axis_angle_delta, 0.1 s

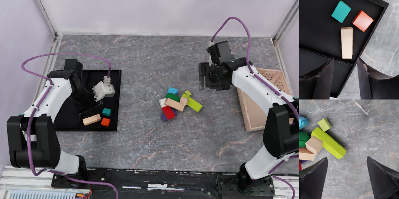R 355 -180 126, 47 9 -88, 8 -100 -6, 64. L 249 290 96, 14 -31 -94, -91 -40 -1, 35. Camera -184 24 955, 50 3 -87, 4 -100 -1

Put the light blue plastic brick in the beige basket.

right position: 1.4 4.0 -0.7; rotation: -0.11 0.27 -0.96 9.3; gripper: 6.5
left position: 0.2 0.0 0.3; rotation: 1.00 -0.07 0.01 0.5; gripper: 3.6
